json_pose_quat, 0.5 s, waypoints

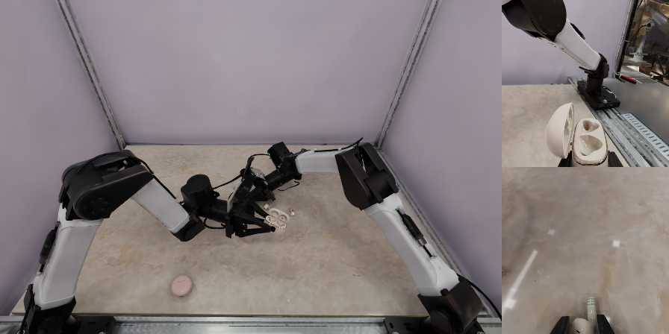R 416 15 13, -21 84 -50, 97 25 1, 18. L 197 -45 150, -37 -93 6, -91 38 17, 23. Camera -179 -11 642, 77 1 -64, 1 -100 -1
{"right": {"position": [0.416, 0.015, 0.013], "rotation": [0.393, -0.529, -0.685, -0.312], "gripper": 0.018}, "left": {"position": [0.197, -0.045, 0.150], "rotation": [0.635, 0.431, -0.533, 0.355], "gripper": 0.023}}

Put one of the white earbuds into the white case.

{"right": {"position": [0.412, 0.013, 0.013], "rotation": [0.391, -0.529, -0.687, -0.308], "gripper": 0.014}, "left": {"gripper": 0.017}}
